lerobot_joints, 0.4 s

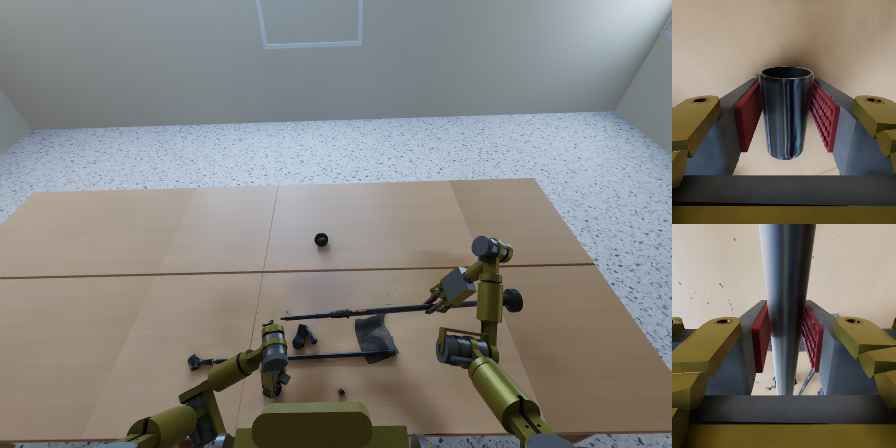R joints -35 95 -77 66 18 -122 -91, 555 -355 136, -1 48 -87, -99 -10 -5, 22. L joints -117 -95 155 -105 -29 128 35, 323 201 20, -9 13 -99, -91 38 14, 34. Camera -71 -44 1213, 70 2 -71, -1 -100 -3
{"right_j1.pos": -34.8, "right_j2.pos": 94.5, "right_j3.pos": -76.6, "right_j4.pos": 66.3, "right_j5.pos": 18.2, "right_j6.pos": -121.6, "right_j7.pos": -90.7, "right_grip.pos": 26, "left_j1.pos": -116.6, "left_j2.pos": -95.2, "left_j3.pos": 154.7, "left_j4.pos": -105.2, "left_j5.pos": -29.3, "left_j6.pos": 128.2, "left_j7.pos": 34.9, "left_grip.pos": 41}

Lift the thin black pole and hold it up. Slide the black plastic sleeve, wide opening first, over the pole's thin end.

{"right_j1.pos": -34.8, "right_j2.pos": 94.5, "right_j3.pos": -76.6, "right_j4.pos": 66.3, "right_j5.pos": 18.2, "right_j6.pos": -121.6, "right_j7.pos": -90.7, "right_grip.pos": 0, "left_j1.pos": -120.3, "left_j2.pos": -98.3, "left_j3.pos": 149.9, "left_j4.pos": -106.5, "left_j5.pos": -33.2, "left_j6.pos": 135.1, "left_j7.pos": 32.4, "left_grip.pos": 0}
